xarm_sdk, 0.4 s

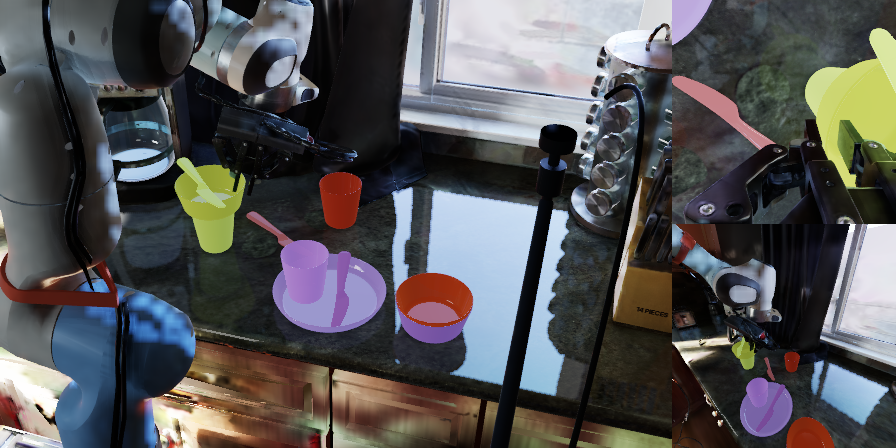R 511 38 133, -6 25 -97, -25 93 26, 20. Camera -547 -463 889, 77 25 -59, 30 -95 0
arm.set_servo_cartesian([511.0, 37.5, 133.0, 165.0, 0.2, -165.0])
arm.set_gripper_position(198)

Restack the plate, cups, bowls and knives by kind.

arm.set_servo_cartesian([513.1, 36.9, 134.8, 165.0, 0.2, -165.0])
arm.set_gripper_position(192)
